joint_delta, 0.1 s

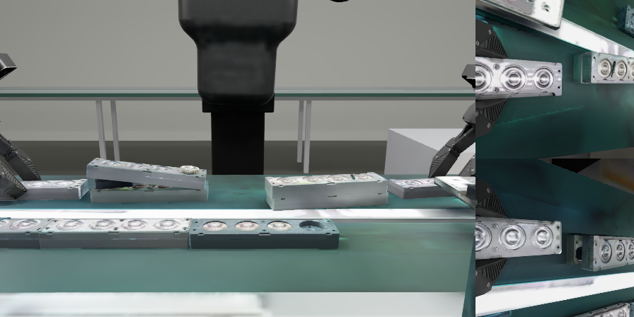R joints -24 -100 74 -97 -27 -32 47, 233 -393 19, -4 57 -82, 100 6 0, 55. L joints -32 106 -81 -104 32 -23 -40, 212 393 17, 8 -55 -83, -99 -16 0, 55. Camera 929 -3 241, -97 0 -24, 0 100 0

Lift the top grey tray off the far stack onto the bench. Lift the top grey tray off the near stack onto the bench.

R500503500503498497502519 L500496500505502495498519
